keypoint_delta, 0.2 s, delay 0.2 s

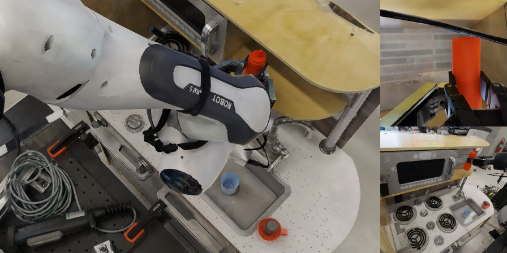R 128 798 508, 41 37 84, -88 -8 47, 33. Camera 1155, 0 90 43, 100 0 0

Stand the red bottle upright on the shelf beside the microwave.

R508534529474507509531515479
